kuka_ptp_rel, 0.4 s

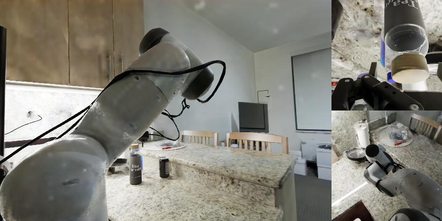R joints -30 44 80 -120 -75 149 40, 467 501 383, 33 47 -82, -82 58 0, 88. Camera -89 -318 567, 71 70 3, 70 -71 -4

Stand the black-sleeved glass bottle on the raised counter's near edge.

PTP_REL {A1 0.17, A2 -0.12, A3 -0.11, A4 0.16, A5 0.01, A6 0.03, A7 0.04}
GRIP(84.2)
